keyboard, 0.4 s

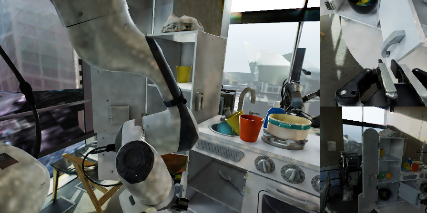R 45 431 491, 23 78 58, 94 -3 -34, 24. Camera 712, 1 23 97, 100 -4 0

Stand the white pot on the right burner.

> d25 r55 s14 q9 x1
